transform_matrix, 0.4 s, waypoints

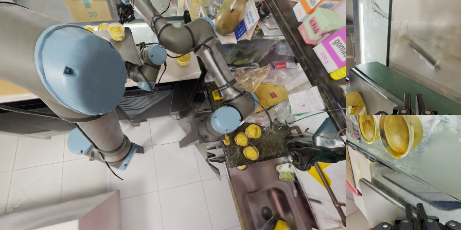R 748 161 118, -39 64 -66, 10 -69 -72, 10. L 484 44 111, 66 24 -71, -71 -11 -70, 9. Camera -113 -3 746, 29 -12 -95, -15 -99 7
right matrix: 0.914 0.098 -0.393 0.748 0.347 -0.690 0.636 0.161 -0.209 -0.717 -0.665 0.118; gripper: 0.010
left matrix: 0.248 -0.708 0.661 0.484 -0.964 -0.114 0.240 0.044 -0.095 -0.697 -0.711 0.111; gripper: 0.009

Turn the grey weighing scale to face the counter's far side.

right matrix: 0.908 0.100 -0.406 0.742 0.359 -0.687 0.632 0.161 -0.216 -0.720 -0.660 0.106
left matrix: 0.249 -0.707 0.662 0.505 -0.964 -0.116 0.239 0.050 -0.092 -0.698 -0.710 0.099; gripper: 0.010
